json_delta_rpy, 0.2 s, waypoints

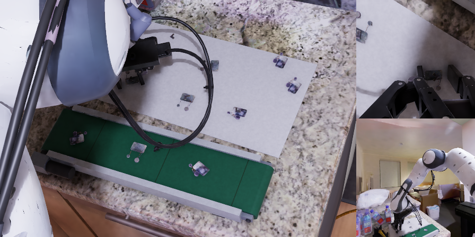R 606 84 16, -1 0 -100, -20 98 0, 39. Camera 9 -204 863, 51 19 -84, 10 -98 -16

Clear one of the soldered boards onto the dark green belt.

{"arm": {"position": {"x": 2.7, "y": 0.3, "z": -1.1}, "rotation": {"roll": 0.2, "pitch": 0.0, "yaw": 0.6}}}
